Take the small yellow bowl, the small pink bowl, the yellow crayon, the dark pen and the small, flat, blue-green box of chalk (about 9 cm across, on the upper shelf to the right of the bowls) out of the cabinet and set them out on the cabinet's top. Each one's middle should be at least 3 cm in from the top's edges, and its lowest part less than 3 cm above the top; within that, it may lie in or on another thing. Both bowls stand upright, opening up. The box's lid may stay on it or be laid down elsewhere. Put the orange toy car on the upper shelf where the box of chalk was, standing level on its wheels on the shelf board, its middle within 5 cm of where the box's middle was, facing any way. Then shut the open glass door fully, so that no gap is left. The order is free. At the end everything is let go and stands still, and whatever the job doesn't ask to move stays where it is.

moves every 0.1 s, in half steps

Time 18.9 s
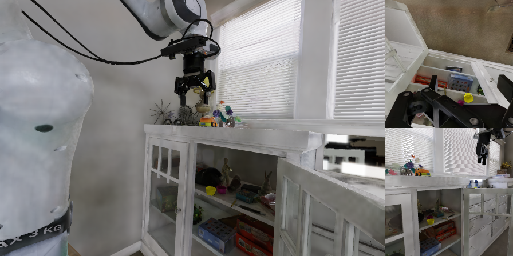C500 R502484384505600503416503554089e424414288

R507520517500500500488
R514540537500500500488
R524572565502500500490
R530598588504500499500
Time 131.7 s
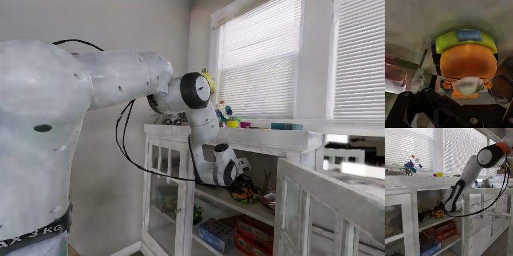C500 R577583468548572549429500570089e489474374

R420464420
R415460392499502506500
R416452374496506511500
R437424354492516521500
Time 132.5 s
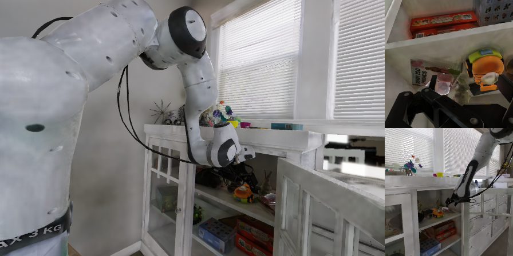C500 R568565433542584535444493582089e482440357

R487366350487532538500
R488370354490532535500
R487372360490534533500
R488376364491532529500
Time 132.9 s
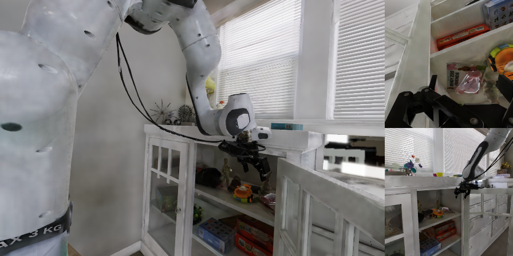C500 R570547410530593522462490592089e475424340

R490378366491532527500
R496380366492532523500
R503382363492532521500
R520394359493534519500
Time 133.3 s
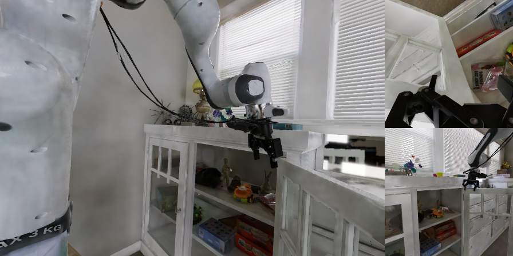C500 R570529389520597513481491598089e466416328

R536406358493536517500
R561426356493538517500
R579444357491538517500
R595464358493536517500
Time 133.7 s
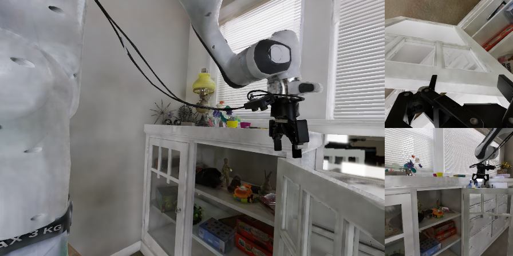C500 R575518366512599506502494600089e462414321

R604478363493534515500
R607498384494526511500
R607514405495518507500
R582518445497508506500
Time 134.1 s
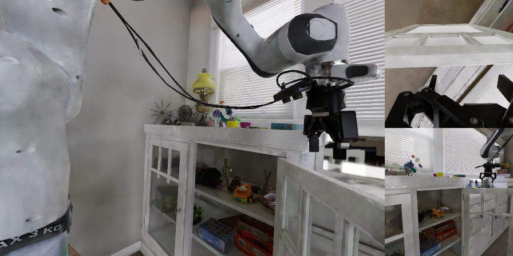C500 R586516346506600503518496598089e469416321

R561514478
R543508499
R531500507498494500500
R527496507498492498500
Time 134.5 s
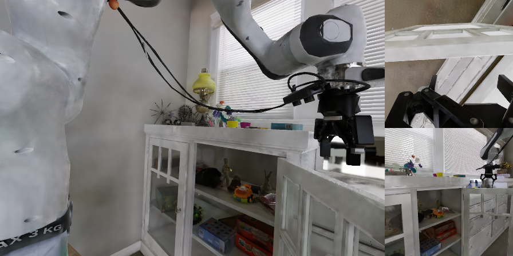C500 R590518344505600502520497598089e473418322

R526496504498492498500
R522498504498494498500
R516502501
R509504497
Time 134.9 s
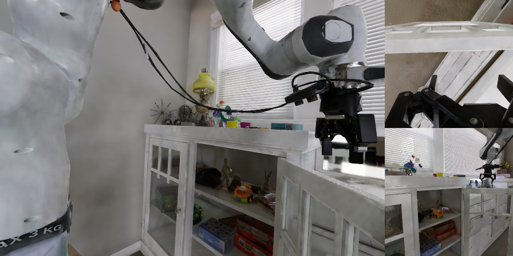C500 R592517345506600502518497598089e474419323

R505504495
R501500496
R498498498
R496496499
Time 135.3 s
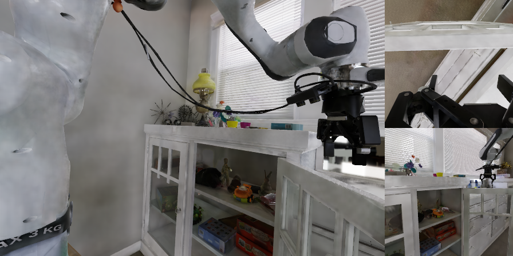C500 R593518345506600501517498598089e475419323

R496498499
R496498499
R496498497
R496498497
R496498497
R496498497
R496498497
R496498499
R496498499
R496500499
R496500499
R496502499
R496502499
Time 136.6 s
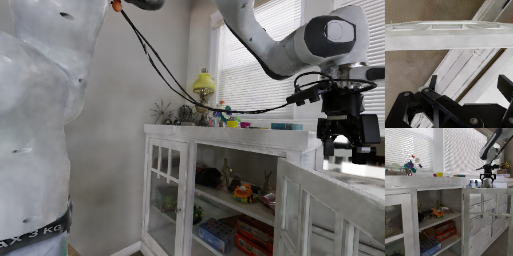C500 R593517345506600501517498598089e475419323

hold
hold
hold
hold
hold
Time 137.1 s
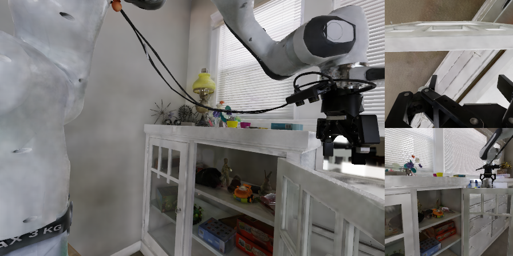C500 R592517345506600501517498598089e475419323

R502528500500500500460
R502556500500500500460
R485578504500498500460
R474590510500494498460
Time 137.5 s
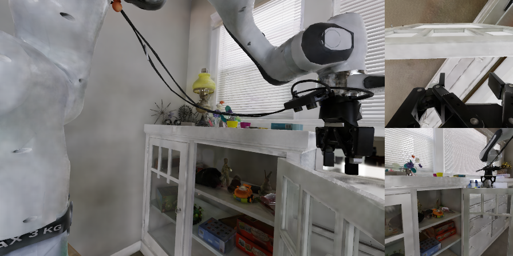C500 R590523344505600501517498598063e475419323

R474578512500494498460
R454550519501486496460
R439524522501480496460
R423508525503476496461
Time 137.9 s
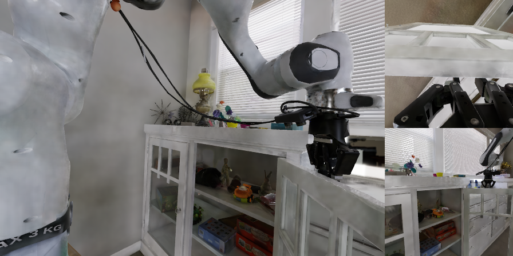C500 R585531346506600501513499599026e473418323

R402500530502470498471
R391498534500466498480
R393498535500466498489
R396498539501464494500
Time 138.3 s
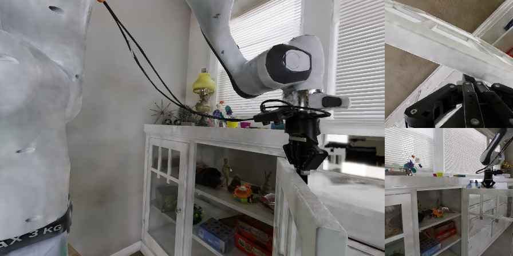C500 R571531351505600501499499600001e464414320

R400498542503462492500
R408498541504462489500
R409498544507462485500
R411498548507460483500
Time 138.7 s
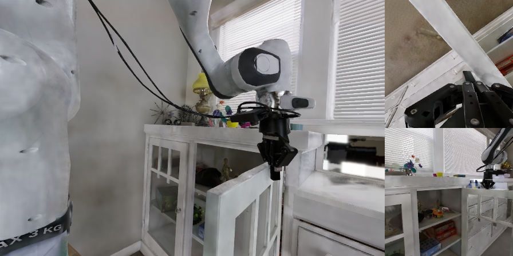C500 R558532357509600503482499598001e455411317

R422496544507464483500
R425496550507462481500
R426494556508460479500
R439494551505464481500
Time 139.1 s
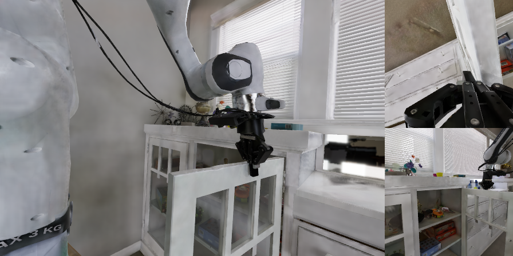C500 R547532364516598508466498594001e446410313

R440494557507464483500
R442492565507464481500
R449492564507466483500
R449494573509468483500
